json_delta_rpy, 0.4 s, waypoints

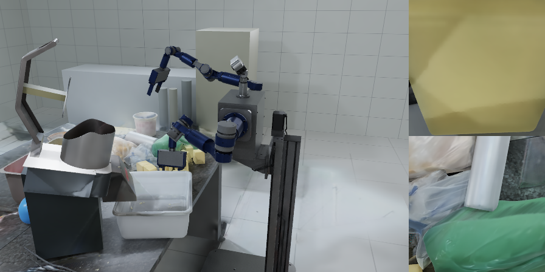R 743 -487 443, 42 -7 -90, -17 -99 0, 86. L 440 10 68, -1 23 -97, -100 -4 0, 76. Base. Head 13 37. Camera -233 1670 985, 26 -90 -34, -96 -28 0

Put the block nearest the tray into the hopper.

{"left": {"position": {"x": -1.1, "y": -0.1, "z": -0.4}, "rotation": {"roll": 0.0, "pitch": 0.2, "yaw": -0.1}, "grip": 0.65}, "base": {"forward": 0.0, "left": -0.3, "turn_left": 0.0}, "head": {"pan": -0.1, "tilt": -0.1}}
